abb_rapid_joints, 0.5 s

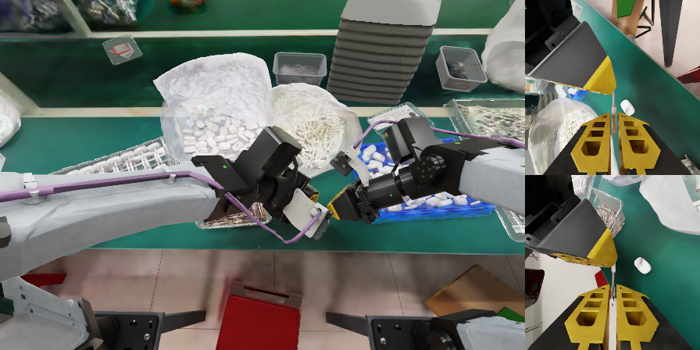R joints 12 87 48 -42 -47 -26, 235 -139 93, -4 73 -68, 65 -50 -58, 4. L joints -51 107 66 -7 22 77, 250 -97 90, 10 -72 -69, -65 48 -59, 5. Camera 61 -5 546, 48 2 -88, 1 -100 -2
T_ROB_R: MoveAbsJ [11.7,87.4,48.4,-42.1,-46.5,-25.8], vmax, fine, tool0;
T_ROB_R: g_MoveTo 3.8;
T_ROB_L: MoveAbsJ [-51.0,106.9,66.1,-7.4,21.6,77.1], vmax, fine, tool0;
T_ROB_L: g_MoveTo 5.0;

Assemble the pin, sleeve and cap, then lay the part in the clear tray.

T_ROB_R: MoveAbsJ [13.4,88.7,49.7,-39.3,-46.8,-22.8], vmax, fine, tool0;
T_ROB_R: g_MoveTo 0.0;
T_ROB_L: MoveAbsJ [-51.5,106.9,66.1,-6.3,22.1,77.1], vmax, fine, tool0;
T_ROB_L: g_MoveTo 0.0;
